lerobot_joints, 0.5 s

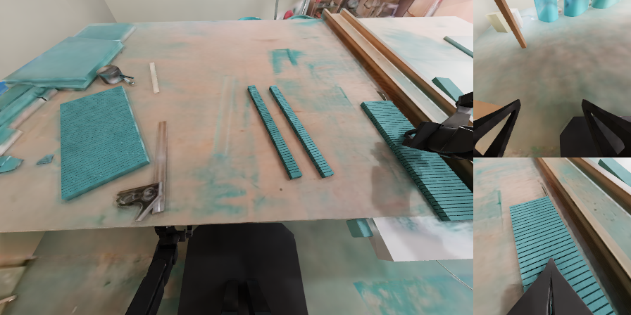R joints -24 87 51 -118 -100 -46 7, 491 -485 29, 72 -23 -65, -32 -95 -2, 0. L joints -28 -8 3 71 1 1 15, 303 298 -350, 84 8 -53, 0 -99 -15, 100. Torso joints 120. Base. Camera 220 25 362, 50 0 -87, 0 -100 0
{"right_j1.pos": -24.5, "right_j2.pos": 86.9, "right_j3.pos": 51.3, "right_j4.pos": -117.5, "right_j5.pos": -100.4, "right_j6.pos": -45.7, "right_j7.pos": 7.2, "right_grip.pos": 0, "left_j1.pos": -28.0, "left_j2.pos": -8.1, "left_j3.pos": 3.4, "left_j4.pos": 70.6, "left_j5.pos": 0.6, "left_j6.pos": 0.7, "left_j7.pos": 14.7, "left_grip.pos": 100, "t1.pos": 120.0, "forward.pos": 0.0, "left.pos": 0.0, "turn_left.pos": 0.0}

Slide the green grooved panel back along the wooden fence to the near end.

{"right_j1.pos": -19.6, "right_j2.pos": 98.1, "right_j3.pos": 57.6, "right_j4.pos": -123.6, "right_j5.pos": -108.5, "right_j6.pos": -38.2, "right_j7.pos": -5.8, "right_grip.pos": 0, "left_j1.pos": -28.0, "left_j2.pos": -8.1, "left_j3.pos": 3.4, "left_j4.pos": 70.6, "left_j5.pos": 0.6, "left_j6.pos": 0.7, "left_j7.pos": 14.7, "left_grip.pos": 99, "t1.pos": 120.0, "forward.pos": 0.0, "left.pos": 0.0, "turn_left.pos": 0.0}
